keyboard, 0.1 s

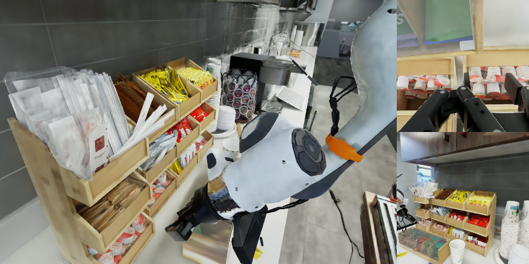R -30 430 350, -55 79 29, -46 0 -89, 48. Camera 559, 2 48 88, 100 -5 0

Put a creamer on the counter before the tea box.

> a7 f3 s1
